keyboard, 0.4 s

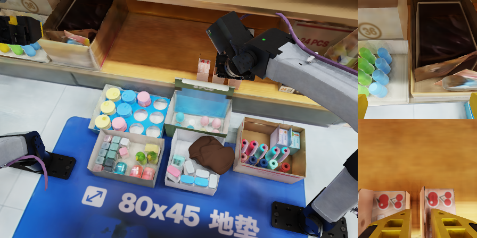R 155 508 444, 12 78 62, 98 -1 -18, 14. L -409 405 495, 17 58 80, 98 0 -21, 93. Camera 703, 0 88 47, 100 0 0

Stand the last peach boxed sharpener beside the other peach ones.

R> d3 r26 s6 i3 j2 z14
